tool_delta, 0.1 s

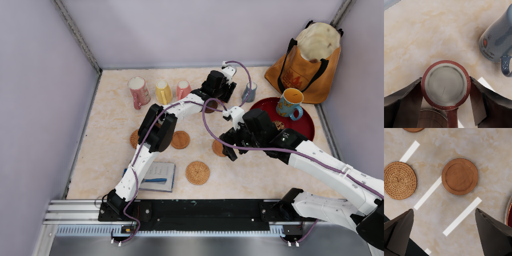R 122 708 323, -51 73 46, 74 10 66, 86. L 131 795 649, 55 45 70, 78 2 -62, 62. Camera 855, -3 87 49, 100 4 0

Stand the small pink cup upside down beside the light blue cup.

R476496507497491491501 L509509512498510498460
